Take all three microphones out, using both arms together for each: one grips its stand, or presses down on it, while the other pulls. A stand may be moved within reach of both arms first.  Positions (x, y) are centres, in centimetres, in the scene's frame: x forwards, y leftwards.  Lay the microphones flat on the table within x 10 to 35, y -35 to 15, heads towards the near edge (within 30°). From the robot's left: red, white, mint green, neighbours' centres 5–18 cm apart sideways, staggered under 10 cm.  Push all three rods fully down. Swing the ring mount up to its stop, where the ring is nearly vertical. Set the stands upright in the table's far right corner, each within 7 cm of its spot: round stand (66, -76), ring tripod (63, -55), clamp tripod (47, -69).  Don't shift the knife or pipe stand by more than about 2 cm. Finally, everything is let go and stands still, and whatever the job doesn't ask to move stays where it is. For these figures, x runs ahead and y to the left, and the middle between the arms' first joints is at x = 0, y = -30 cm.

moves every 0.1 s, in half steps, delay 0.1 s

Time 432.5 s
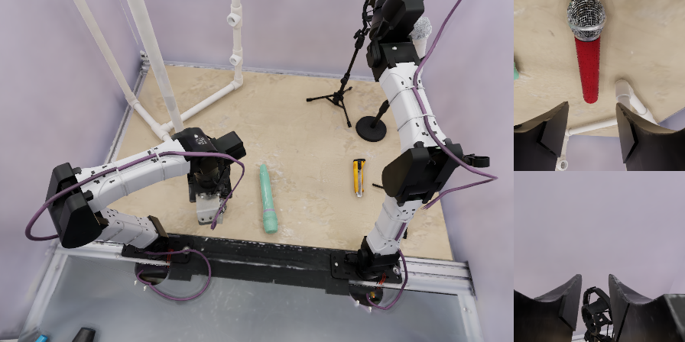C562 R586590435526475593596500473034 L473684341495599509401496483056

R527522574494508501474
R527532574492510501492
R517566553488508501500
R509594533486506499500
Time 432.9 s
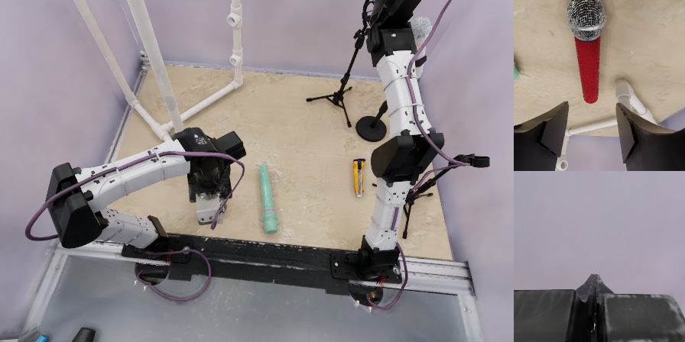C562 R590587445529471591595501470000 L473684341495599509401496483056

R505660534470506499500
R505680534466506499500
R506674523468506499500
R505718530456506500500
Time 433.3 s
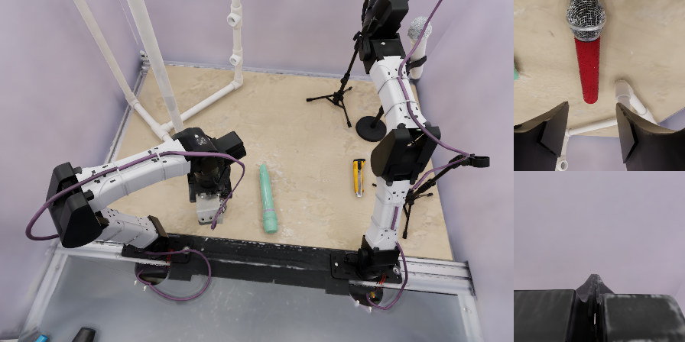C562 R590601450529475592595499469000 L473684341495599509402496483056

R503738528452506499500
R503754526448506499500
R502758522446506499500
R502760520446506501500
